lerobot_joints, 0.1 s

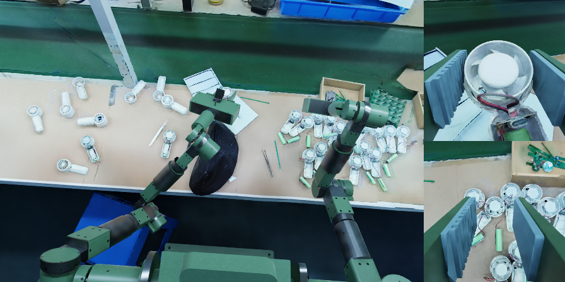R joints 154 -95 -86 -96 -12 130 -3, 580 -304 200, 49 -6 -87, -11 -99 0, 28. L joints -117 -108 134 -99 18 74 -30, 651 13 146, 81 -34 -48, -33 -94 10, 47. Camera 32 28 1183, 38 2 -92, 7 -100 0
{"right_j1.pos": 154.3, "right_j2.pos": -94.7, "right_j3.pos": -85.9, "right_j4.pos": -95.7, "right_j5.pos": -12.4, "right_j6.pos": 130.0, "right_j7.pos": -3.0, "right_grip.pos": 33, "left_j1.pos": -117.5, "left_j2.pos": -108.1, "left_j3.pos": 134.2, "left_j4.pos": -99.1, "left_j5.pos": 18.0, "left_j6.pos": 74.4, "left_j7.pos": -30.1, "left_grip.pos": 54}

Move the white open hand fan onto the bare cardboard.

{"right_j1.pos": 153.7, "right_j2.pos": -95.2, "right_j3.pos": -86.2, "right_j4.pos": -95.4, "right_j5.pos": -12.4, "right_j6.pos": 129.9, "right_j7.pos": -2.7, "right_grip.pos": 32, "left_j1.pos": -108.6, "left_j2.pos": -105.4, "left_j3.pos": 127.2, "left_j4.pos": -111.1, "left_j5.pos": 23.4, "left_j6.pos": 77.4, "left_j7.pos": -25.7, "left_grip.pos": 36}
